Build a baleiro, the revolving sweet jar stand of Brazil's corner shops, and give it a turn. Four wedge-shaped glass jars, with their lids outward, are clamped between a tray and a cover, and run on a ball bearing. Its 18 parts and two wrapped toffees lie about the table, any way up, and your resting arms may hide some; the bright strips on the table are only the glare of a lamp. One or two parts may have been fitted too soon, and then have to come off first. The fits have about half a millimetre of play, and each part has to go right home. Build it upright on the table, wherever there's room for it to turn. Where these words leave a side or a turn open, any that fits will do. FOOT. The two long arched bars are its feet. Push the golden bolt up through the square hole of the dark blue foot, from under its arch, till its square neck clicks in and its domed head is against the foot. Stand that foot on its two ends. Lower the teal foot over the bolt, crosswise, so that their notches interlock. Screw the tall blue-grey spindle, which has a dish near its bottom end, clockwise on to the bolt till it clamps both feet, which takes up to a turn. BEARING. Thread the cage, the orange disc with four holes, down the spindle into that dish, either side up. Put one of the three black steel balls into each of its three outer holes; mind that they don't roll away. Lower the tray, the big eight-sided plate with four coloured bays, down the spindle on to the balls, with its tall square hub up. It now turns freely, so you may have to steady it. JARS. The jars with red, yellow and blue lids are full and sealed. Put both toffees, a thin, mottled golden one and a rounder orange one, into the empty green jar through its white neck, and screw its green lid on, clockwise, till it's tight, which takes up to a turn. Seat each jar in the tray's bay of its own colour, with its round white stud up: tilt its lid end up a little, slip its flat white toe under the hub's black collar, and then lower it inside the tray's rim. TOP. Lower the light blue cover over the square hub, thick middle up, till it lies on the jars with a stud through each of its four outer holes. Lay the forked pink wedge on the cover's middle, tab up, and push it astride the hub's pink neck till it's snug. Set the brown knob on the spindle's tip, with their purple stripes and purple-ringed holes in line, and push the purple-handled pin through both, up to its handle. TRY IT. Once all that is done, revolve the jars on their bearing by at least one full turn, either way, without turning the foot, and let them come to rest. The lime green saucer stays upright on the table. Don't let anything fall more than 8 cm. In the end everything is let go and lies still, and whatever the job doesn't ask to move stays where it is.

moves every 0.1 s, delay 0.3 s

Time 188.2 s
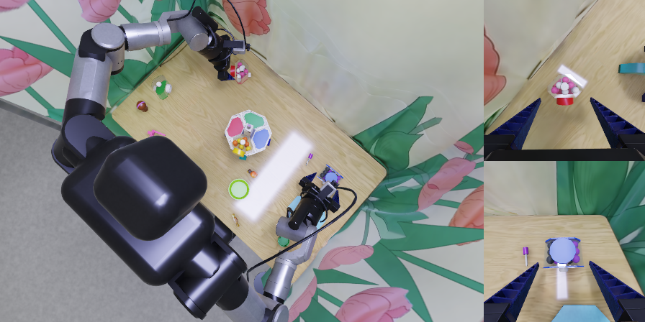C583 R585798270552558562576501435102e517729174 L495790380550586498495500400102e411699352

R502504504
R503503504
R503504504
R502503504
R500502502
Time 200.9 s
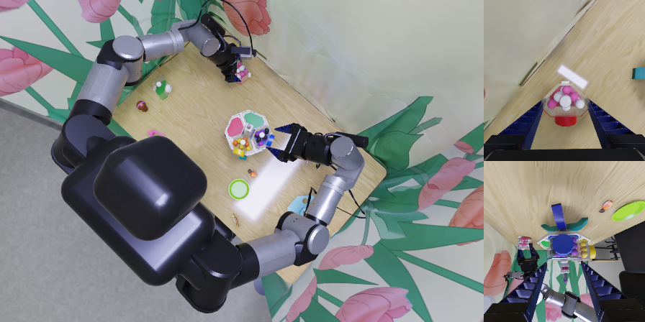C583 R527770304435570531456499410070e544715224 L501800379550587497496500400082e420705348

R503509466492506492500 L502475500
R502508467493505492500 L502473494
R503508465493506491500 L500471489500503500490
R503508467493506492500 L500472488501504500490
R502507468493505493500 L500472483501504501490
R503507468493506492500 L499471477501504502490
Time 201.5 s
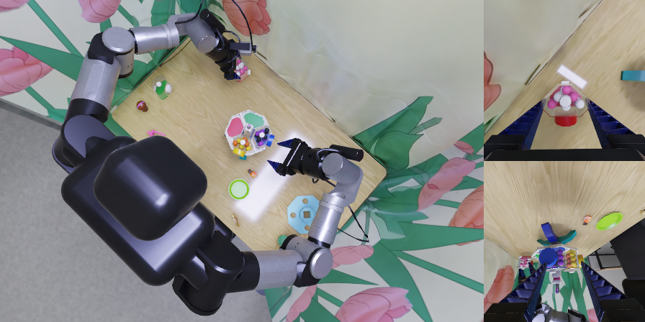C583 R530774289449581527446494416070e545715210 L500789378550587497495499400082e416699351

R503508467492506492500 L500470475501505501490
R503508467492506492500 L499473473501506501490e488486503
R503508467492506492500 L496475472500506502490e489488502
R503507467493506492500 L498475471500505501490
R503507467493506492500 L498482470501506501490
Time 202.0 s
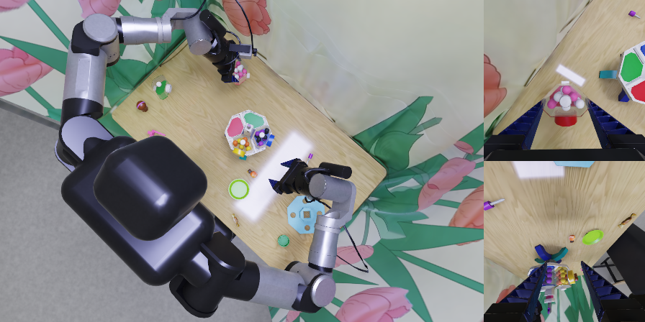C583 R532778272464591520435490425070e546711194 L498776368547588495488501401082e410689354

R503507466492506492500 L497489465501507501490
R503507467492506492500 L495494464501507502490
R503507468493506492500 L495496464501507502490
R503508467493506492500e493494482 L495498463501507502490
R503508467492506493500e493496484 L494500463501507503490
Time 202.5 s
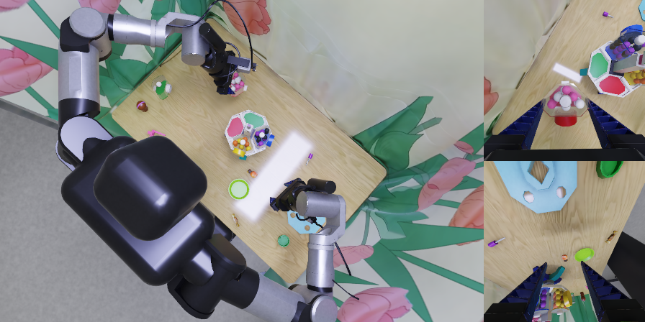C583 R535783253481598508424491436070e544705181 L496768350543590490478500403082e407684354

R502507466492506493500 L495501464501507502490
R503507466492506492500 L495503463500507502490e505508499
R503507467492506492500 L494505463500507502490e506510499
R503508466492506493500 L498509465500506502490
R502508465492506493500 L500513469500506502490
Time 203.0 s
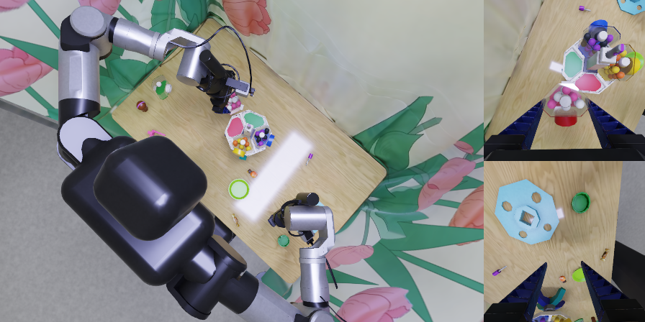C583 R538787238494600497416494445070e541701174 L493769334538592488468500405082e408684354

R501507468492506493500 L500513473500505501490
R499504480495504496500 L500508483
R500506485496502497500 L499503492
R502508485497502497500
R499508486497502498500
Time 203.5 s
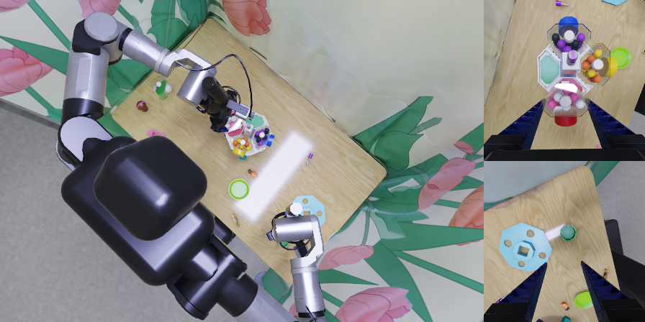C583 R539790223505599485411498455070e539698169 L493774320535593484460499408082e413689353

R500506489497502498500e494506496
R500505491498502499500e495506497
R500504494499502499500
R501504495
R500504495499501499500
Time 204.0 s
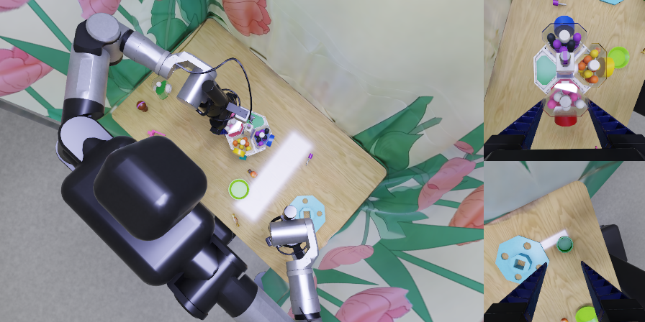C583 R540793216509597479409500458070e537699168 L493774319534593484460499408082e413689353

R500504494498501499500
R500503494498502499500
R500502496
R500501498
hold
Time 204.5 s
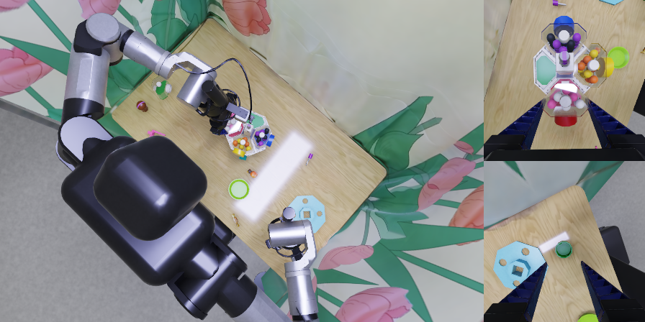C583 R541795214511597477408501460070e536700167 L493774319535593484460499408082e413689353

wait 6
L501503500
L501506500499499498490
L503507499499499498490
L502508498499499499490
L505504497
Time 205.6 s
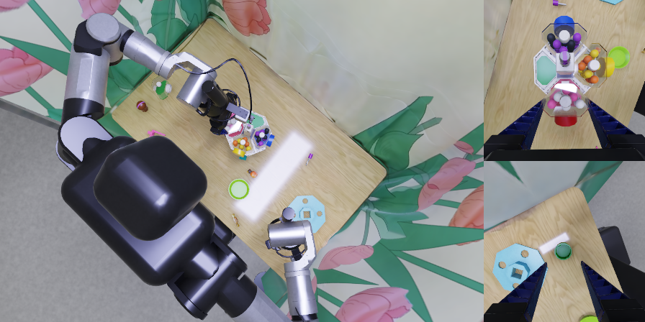C583 R541795214511597477408501460070e536700167 L493776319536592484460500408082e413690353

L505502498
L506501497
L507501498
L505500499
L501501501499500498490
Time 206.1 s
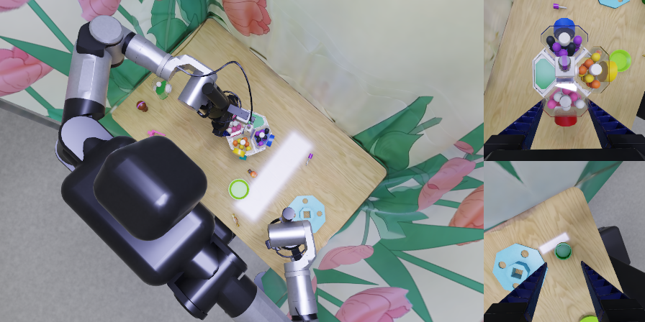C583 R541795214511597477408501460070e536700167 L495777318537591484461499408082e413692353

L500502501498500495490
L499503501497500494490
L498502500497500495490
L498502500497500495490
L499503500498500494490
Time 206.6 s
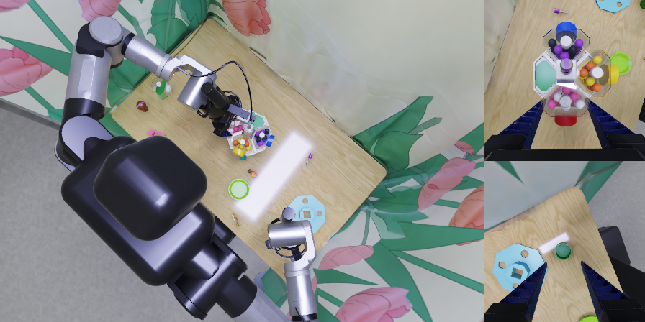C583 R541795214511597477408501460070e536700167 L496778318542589482461499408082e412693353

L499502499499500496490
hold
hold
hold
L500501499499500500514
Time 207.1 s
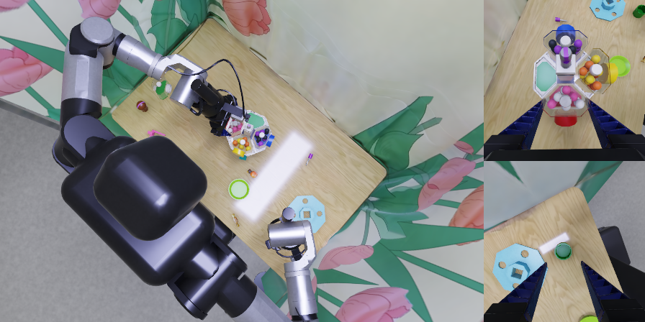C583 R541795214511597477408501460070e536700167 L495778318548585480461500408082e406694353

L500501500499500500506
hold
hold
hold
hold
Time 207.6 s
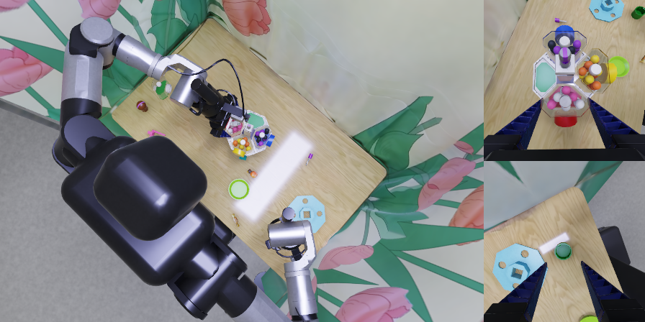C583 R541795214511597477408501460070e536701167 L495778318548585479461499408088e406694353

hold
R501509498500501499500 L499499499500497500500
R502518497 L499499497500494500500
R500520496500502501500 L498499494500491500500
R501517496 L498499493500489500500
R501514496 L498499490500487500500
R500512496 L498499489500485500500
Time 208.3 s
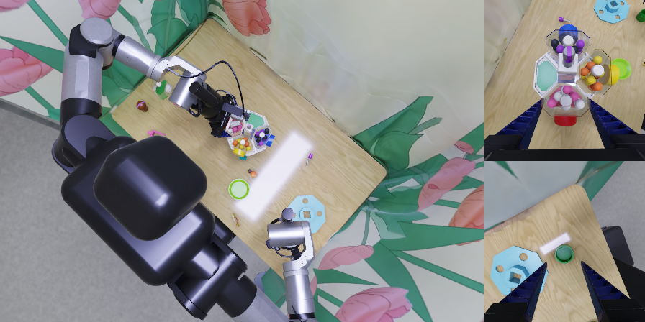C583 R542800213511597477407502462070e535703167 L495778318550585484470499405088e406695353

R500511497 L498499488499485500500
R500511497 L498499489499485500500
R499507498 L499499490500485500500
R499503499 L500499489500485500500
L501499489500485500500
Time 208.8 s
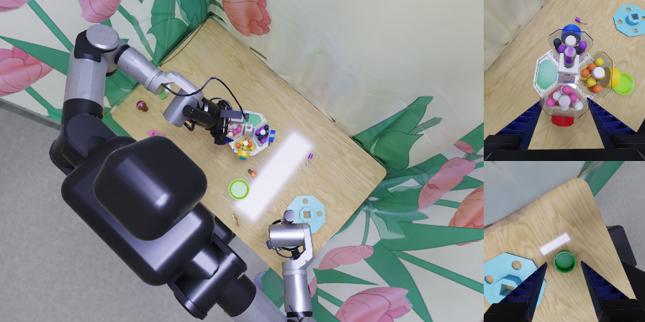C583 R543807211511597477407502463070e534706167 L495778315552586498498499400088e408702351

L501499490500485499500e513525488
L502499491500486499500e513524487
L501500491499487500500
L502499494500490500500
L502499495500491500500
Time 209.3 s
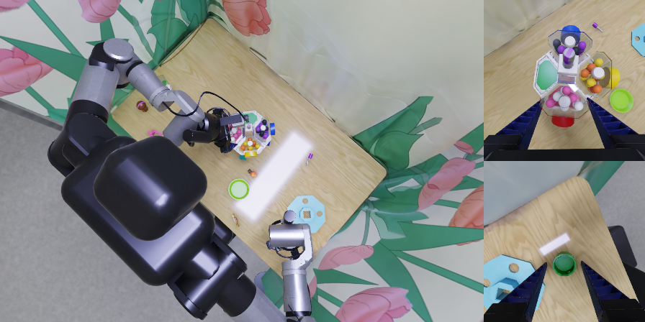C583 R542807211511597477407501463070e533707167 L495779310550586514528499404088e415713345

L502499495500489500500
L501500497500492500500
L501500498500495500500
L501500499500494500500
L501500498500496500500
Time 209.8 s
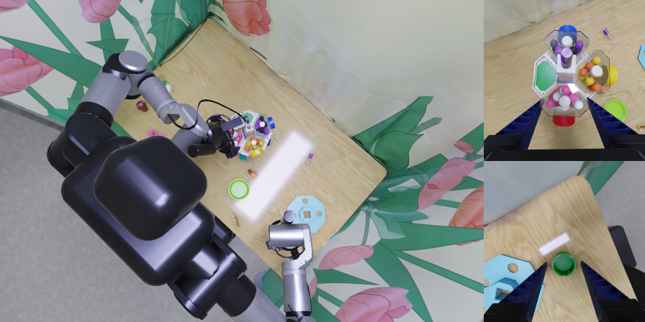C583 R542807211511597477407501463070e533707167 L496778308547586522543499410088e420718341

hold
hold
hold
R500500500500500500460 L500500501500500500512
R500500500500500500460 L500500501500500500512
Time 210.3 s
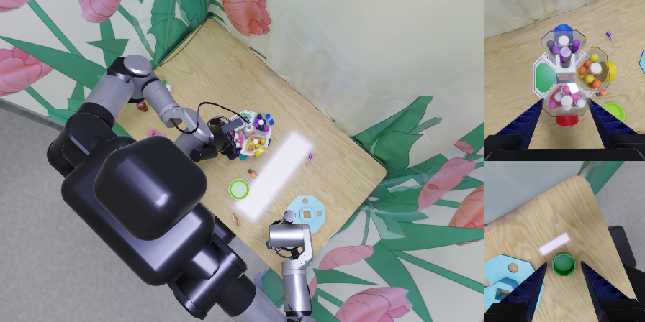C583 R542807211511597477407501462070e533707167 L496778307546586524547499412088e422720339

R500500500500500500460 L500500501500500500507
R500500500500500500460
R500500500500500500460
R500500500500500500460
R499485500 L491483495
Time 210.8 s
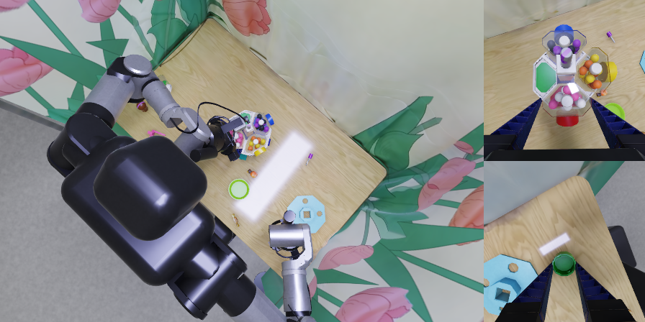C583 R542807211511597477407501462044e533706167 L496778307546586524547499412099e422720340

R499470501 L481467490
R492469510504504503490 L484473489492498499500
R483475519508507507490 L487490492485495500500
R478486524510509509490 L493498498490495500500e488487511
R477493526511510509490 L498498499497498500500e501484509
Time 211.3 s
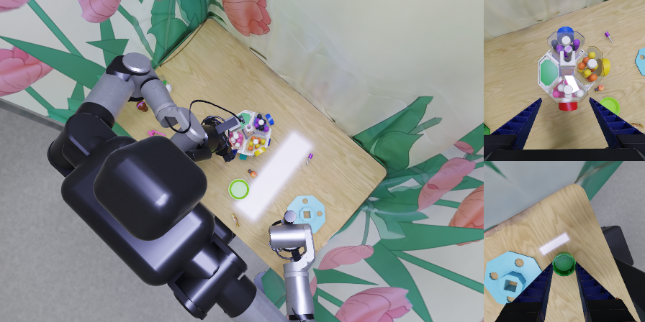C583 R539798214506598480406498466044e534702165 L490770304544588518549493413099e421717341

R485497516507506506490e492506494 L500499499
R485497516507506506490e490509494 L496502497493498501500
R479497522509509509490 L491504495485495501500
R485498515506507506490 L494502500490495501500
R486498515506507506490 L494503499490495501500e482495504
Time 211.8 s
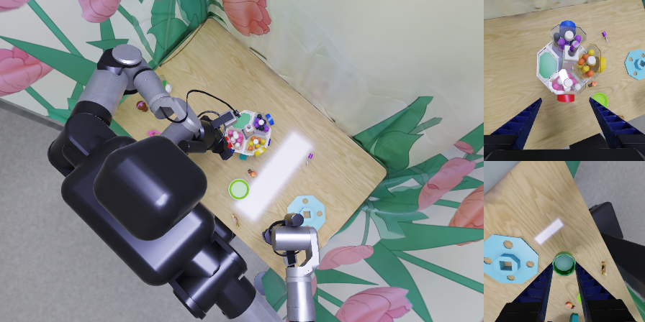C583 R530795223492599494403491477044e533701163 L488770303543590511553485417099e416714345

R479497523510509509490 L492504496485494501500e475494504
R485498516507506506490 L494503500490495501500
R485498514506507506490 L494503500490496501500
R479496522509509509490 L492504496485495502500
R485497515506506506490 L494504501490495502500
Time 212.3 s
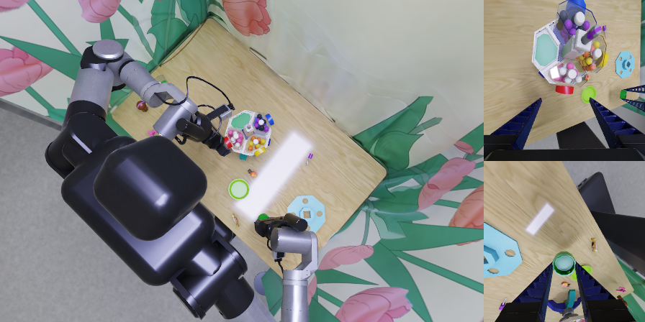C583 R520794234478597511403479489044e527705161 L484772301541591493561467428099e404712347

R486498515506507506490e485513496 L495503499490495501500
R479497523509509509490e478517495 L491503496485494501500
R484498516507506507490 L493503500490495501500
R486498515507507506490 L494504500490495501500
R480497522509510509490 L492503496485494501500
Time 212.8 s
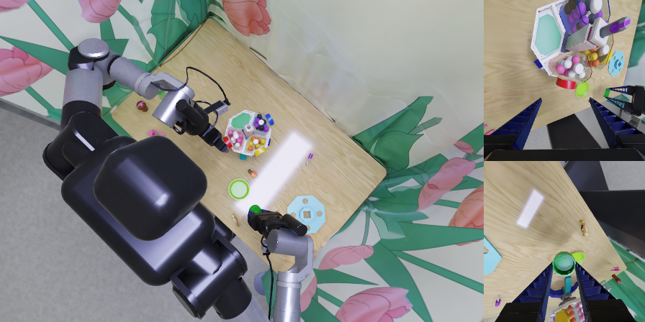C583 R511792244468591527406467497044e522709159 L481773300540589477568454442099e396711346

R484498514506506507490 L493504501490495502500
R484498514506506507490 L494504500490495502500
R479497522509509509490 L493503496485494501500
R483498515506506507490 L493504500490495501500
R484498514506506507490 L494504501490495501500e488506492
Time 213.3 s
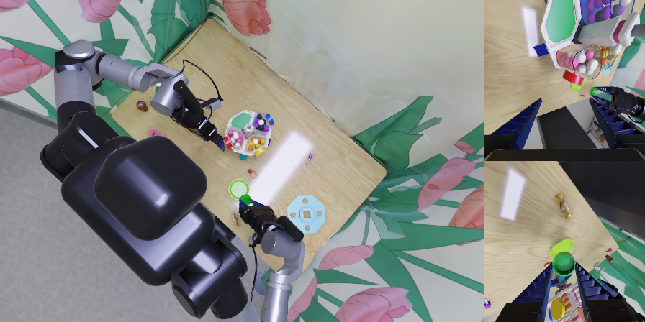C583 R503791252462582543410457503044e513715158 L478774298540583463573446458099e387710345

R479497522509509509490e470516501 L492503497484494501500e486508490
R483499514506507507490e475512501 L494505499489495502500
R484498515506507507490 L494505500490495502500
R479497522509509509490 L492503497485494502500
R482498514506506507490 L494504499490495502500
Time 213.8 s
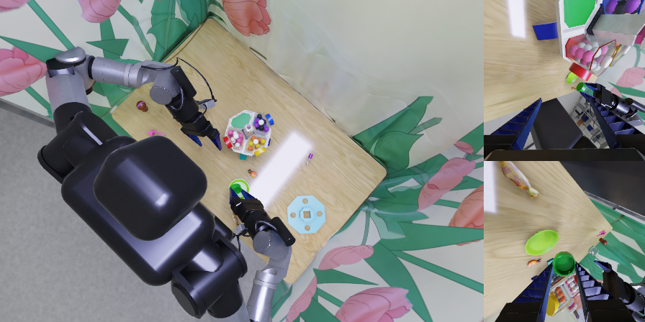C583 R493789263458568560418443508044e501722158 L474776297543573447577440479099e380712341

R484499513506507507490 L494504499490495501500
R480497522509509509490 L492503497485494501500
R482499514506506508490 L493506499489496502500
R486499512505506507490 L495504499491496502500
R485499516506507507490 L495501498489495501500
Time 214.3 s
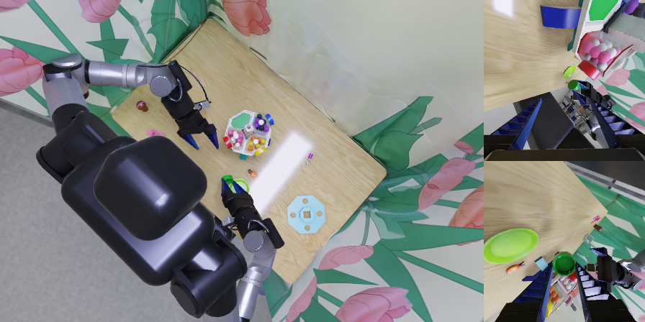C583 R484788273459553574428431509044e490727160 L470777296547561436580440500099e377715338

R482499516506506507490 L492504498489496501500
R491500508504504504490e482505506 L496503499494498501500
R493500506503503504490e484503506 L499503497495498501500
R493499507503504504490 L500503495495498500500
R492499507503504504490 L499504494495498501500
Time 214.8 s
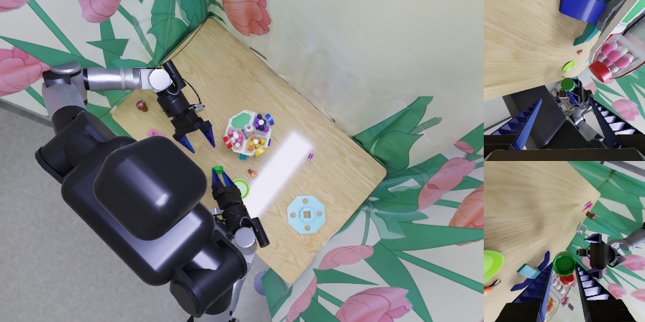C583 R477787280462541583436424508044e480730164 L468778296550552430580442514099e375719334

R493500505502503503490 L500503495496499501500
R495500504502502503490 L500502496497499500500
R495499504502502502490 L499502496497499500500
R495500503501501502490 L499502496
R495500504501501502490 L500502496497500500500
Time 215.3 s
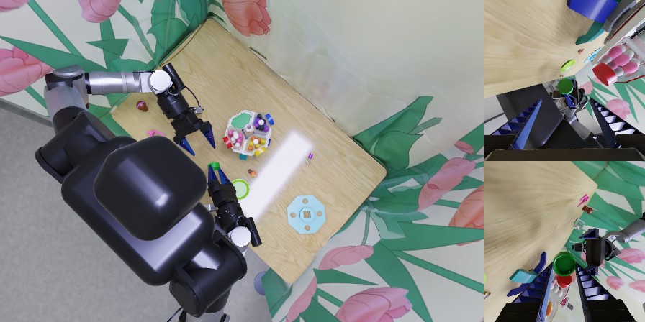C583 R474786283464535586440420508044e474732167 L468780294552547429580444521099e375721332

R496499504502502502490 L500501496
R497499503 L500501497498500501500
L499500498
Re505499498 L499500498
Re505499497
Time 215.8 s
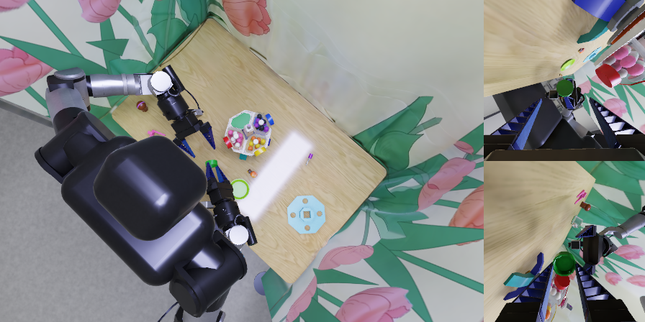C583 R473786285465532588442419507044e472732168 L468780293552545428580445523099e376722331

hold
hold
hold
hold
hold
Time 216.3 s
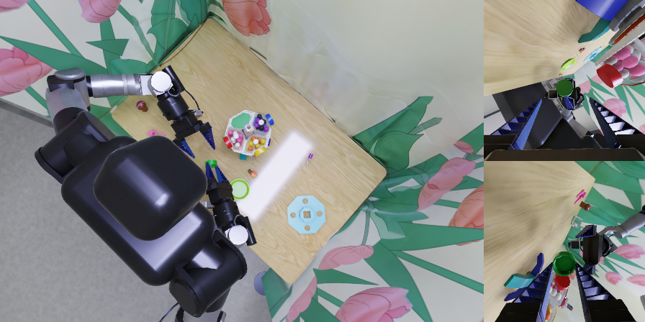C583 R473786285465532588442419507044e473732168 L468781293552545427580445523099e376723331

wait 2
L505504493502500500467
L508508488503500500467
L508506487502500500479
L507505491501500500495
L506504492
L505504493
L503503497
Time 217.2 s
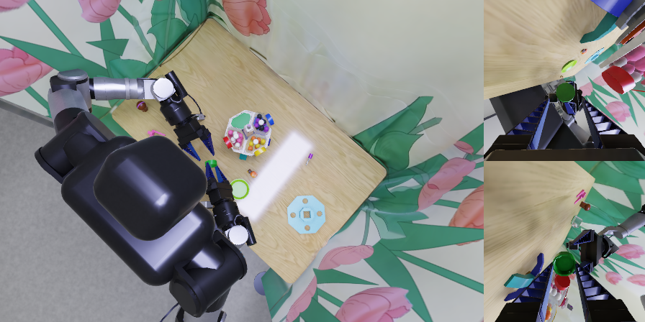C583 R473786285465532588442419507044e473732168 L471783288552547429581445522066e377724330

L503503498
L503504497
L503504496
L503504496
L503503497
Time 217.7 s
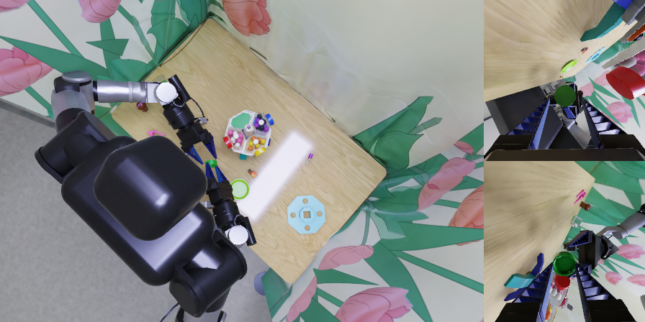C583 R473786285465532588442419507044e473732168 L473785286552547428580445522066e378726330

L502502499
L501501501
L501501501
hold
hold
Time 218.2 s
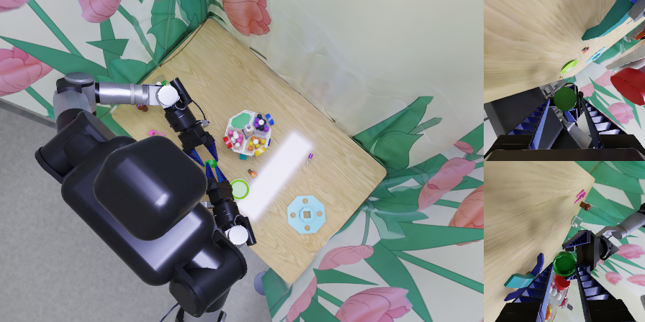C583 R473786285465532588442419507044e473732168 L474786284552547429580445522066e379727329

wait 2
L500501501501500500460
L500501500501500500460
L500500500500500500460
L500499500500500500460
L500499500500500500460
L500499500500500500460
hold
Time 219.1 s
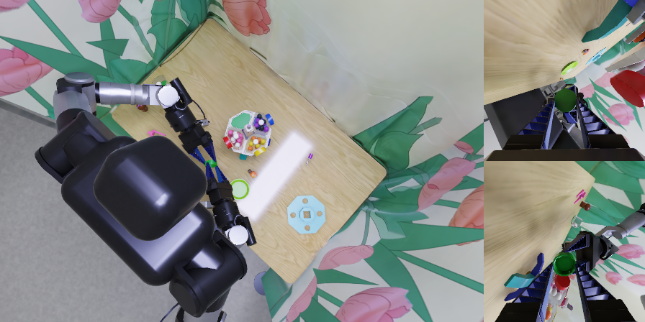C583 R473786285465532588442419507044e473732168 L474786285552548429581445521044e379727329

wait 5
R500500500500500500528
R500500500500500500528
R500500500500500500524
R500500500500500500507
hold
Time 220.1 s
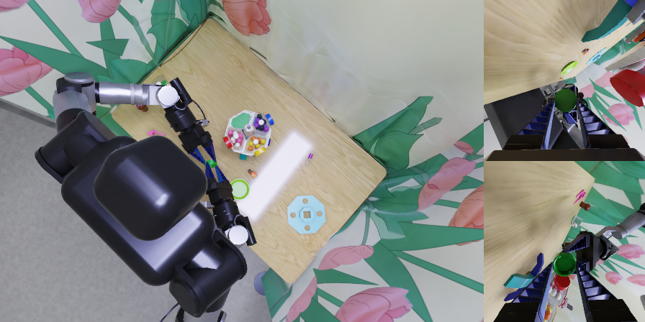C583 R472786285465532588442419507067e473732168 L474786284552548429581445521044e379727329

hold
hold
R508493489
R516487478
R517488477
R514494476498496494500 L505487501507503497490
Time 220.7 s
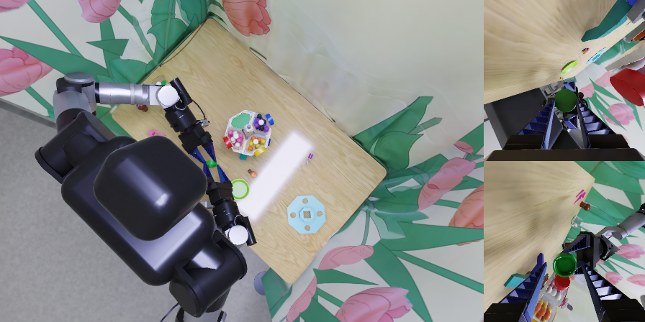C583 R473785284465532588443418507071e474731166 L474786284552548429581445521044e379726330

R514499472496493489500 L511473501513506495490
R511500480497495492500 L510475499510505495490
R508502482498494491500 L509475498510505494490
R508504477497492487500 L510472500514506494490
R507503482497494491500 L509475498510506494490
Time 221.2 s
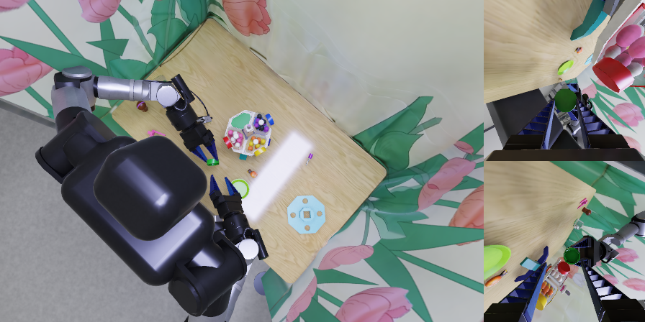C583 R481783271463539584434425506071e479724158 L477779285551554433579439511044e380722334

R507503481497494491500 L510476497511506494490
R509505475496491486500 L513474499515507493490
R511506470495490484500 L518475495516510491490
R511505471495490485500 L518485494515511492490
R511506471495490485500 L519492491514512492490e527508503
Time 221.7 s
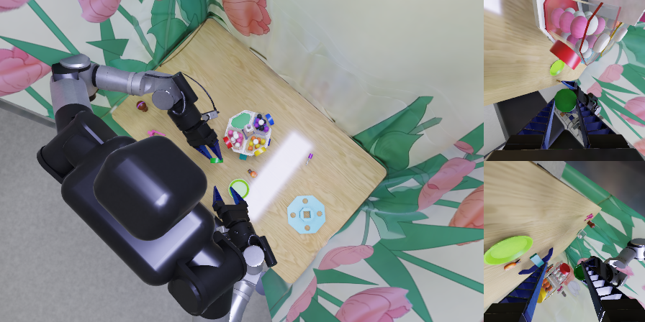C583 R485786258462554575418443499071e484717152 L484766286551564442571431486044e386717340

R511506471495490484500e500483491 L520497491515512491490e529510500
R511506471495490485500e498483492 L521498491514511491490
R511505472495490485500 L520499491514512492490
R511506471495490484500 L520499491514512492490
R511505472496490485500 L521500492514512492490
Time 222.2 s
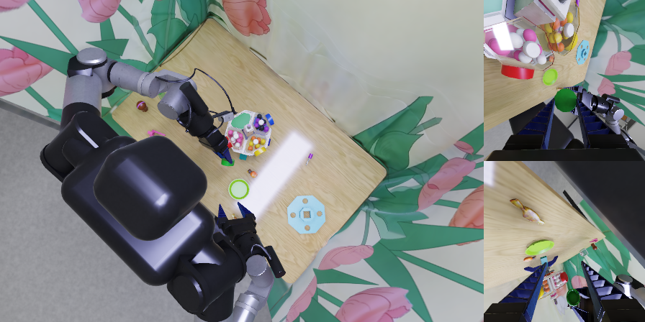C583 R491790243467570563406468487071e487707147 L494763282550571450554430454044e399717343

R511505471495491485500 L520501492515512492490
R512506471495491484500 L520501492515511492490
R509511477496491486500 L518505490514512492490
R507517482496492488500 L516509490513512492490
R502511491498496493500 L513516489513512492490
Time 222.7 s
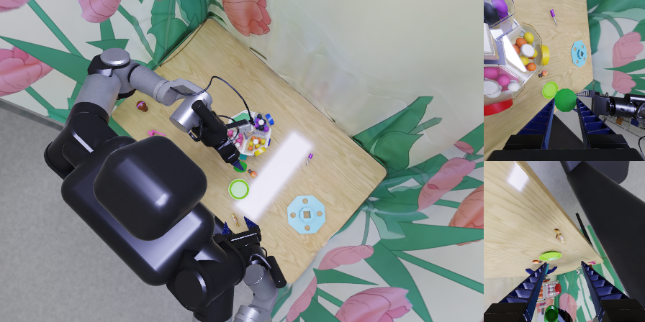C583 R497794228479583551405493471071e486700144 L504763278552575459532439427044e414718342

R499503498e494502501 L511519487513513492490
L510521486512513492490
L511520487512513492490e510512487
L511522486512513492490e510513486
L511523485511512492490
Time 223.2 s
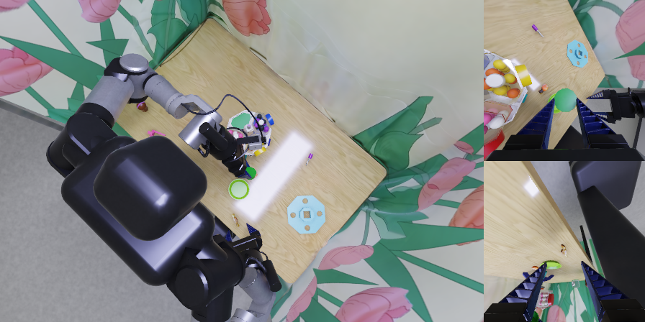C583 R498797225483586548406500466071e484698144 L511771272555576465504456411044e424721338

L512526484512511491490
L515528483512511491490
L508518488507507496490
L509518490507507495490
L515522487510509492490
